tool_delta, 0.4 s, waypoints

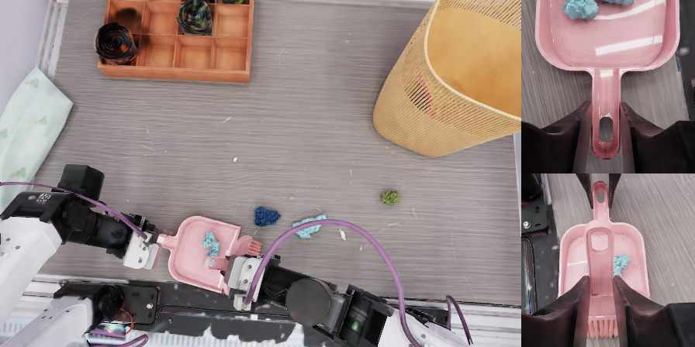R -59 615 -55, -91 32 26, 27 1 96, 22. L -213 700 -10, 70 69 -20, -28 1 -96, 25. Camera 751, 0 98 18, 100 0 0

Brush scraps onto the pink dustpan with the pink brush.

R524499509501499499478 L500500500500501499475
